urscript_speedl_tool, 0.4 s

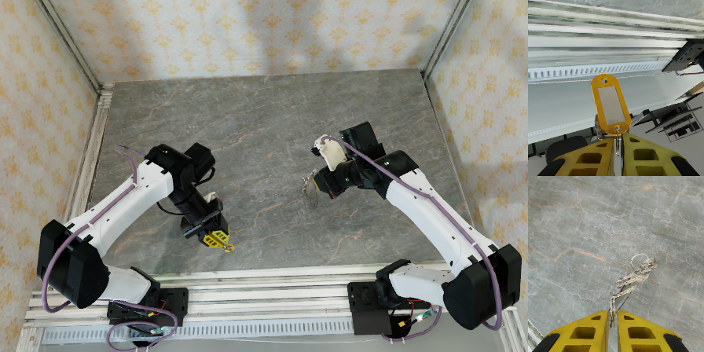R 124 793 424, -48 81 33, 72 16 67, 3. L -110 792 267, 51 72 -46, 85 -36 38, 3. Camera 975, -2 88 48, 100 2 0

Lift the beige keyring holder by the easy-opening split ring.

speedl(in_tool([0.003, -0.057, -0.002, 0.26, 0.55, -0.04]), a=5) # right
rq_move(255) # right
speedl(in_tool([0.000, 0.000, 0.000, 0.00, 0.00, 0.00]), a=5) # left
rq_move(255) # left
